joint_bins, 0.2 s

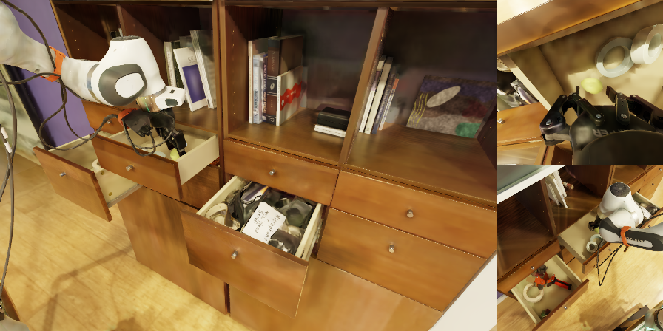R joints 2 -5 -4 -128 -4 138 14, 572 -30 -69, 23 -5 -97, 22 98 0, 67. Camera 101 -595 320, 72 44 -53, 53 -85 2

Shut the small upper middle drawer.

129 120 128 141 129 106 121 192
